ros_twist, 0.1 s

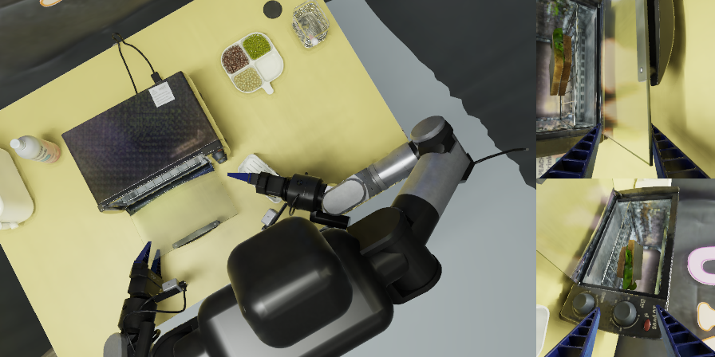R 294 -20 170, 60 73 -34, 21 26 94, 59. L 243 283 63, 69 -54 -48, -56 2 -83, 51. Camera 171 -48 1347, 7 -4 -100, -50 -87 0

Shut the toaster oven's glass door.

right_twist: {linear: {x: 0.000, y: 0.000, z: 0.000}, angular: {x: 0.00, y: 0.00, z: 0.00}}
right_gripper: {position: 0.060}
left_twist: {linear: {x: 0.064, y: -0.002, z: 0.216}, angular: {x: -0.07, y: -0.19, z: -0.01}}
left_gripper: {position: 0.050}
